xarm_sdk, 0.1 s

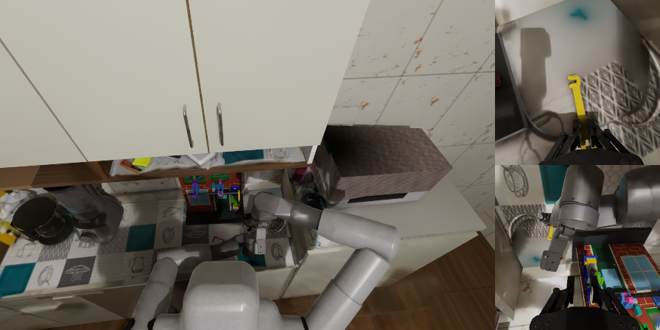R 404 -72 297, 30 15 -94, -12 99 12, 21. L 511 -116 13, 67 -21 -71, -31 -95 -1, 11. Camera -78 -32 1231, 63 -2 -77, -1 -100 2
right.set_servo_cartesian([403.6, -71.8, 297.1, 172.8, 18.4, -175.6])
right.set_gripper_position(249)
left.set_servo_cartesian([510.8, -116.4, 13.1, -179.4, -45.0, -18.2])
left.set_gripper_position(129)

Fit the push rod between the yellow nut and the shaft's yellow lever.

right.set_servo_cartesian([403.7, -71.9, 297.0, 172.8, 18.4, -175.6])
right.set_gripper_position(245)
left.set_servo_cartesian([510.6, -116.0, 12.6, -179.7, -44.6, -18.0])
left.set_gripper_position(0)
